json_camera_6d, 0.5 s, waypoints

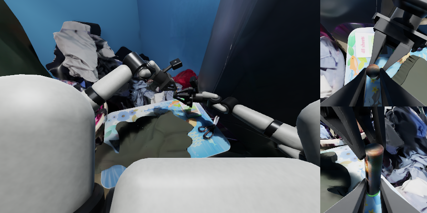R 86 -58 609, -94 -10 33, 30 -69 66, 18. L 72 -95 569, 70 34 62, 25 71 -66, 18. Base. Camera 539, 1 -68 -73
{"right": {"position": [0.086, -0.058, 0.609], "rotation": [-0.163, -0.716, -0.679, 0.299, -0.691, 0.658], "gripper": 0.018}, "left": {"position": [0.072, -0.095, 0.569], "rotation": [0.669, -0.618, -0.413, 0.245, 0.708, -0.663], "gripper": 0.018}, "base": [0.000, 0.000, 0.000]}

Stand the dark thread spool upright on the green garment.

{"right": {"position": [0.085, -0.059, 0.608], "rotation": [-0.163, -0.716, -0.679, 0.298, -0.692, 0.658], "gripper": 0.006}, "left": {"position": [0.076, -0.095, 0.569], "rotation": [0.668, -0.614, -0.420, 0.239, 0.712, -0.660], "gripper": 0.028}, "base": [0.000, 0.000, 0.000]}
